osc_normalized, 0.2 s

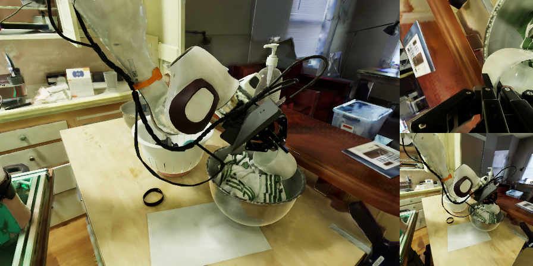R 697 -240 191, 70 -30 -65, -55 35 -76, 7. Camera 278 -590 494, 40 79 -47, 90 -43 4

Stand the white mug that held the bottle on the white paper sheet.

[-0.017, 0.002, 0.029, 0.000, 0.000, 0.000, 1.00]
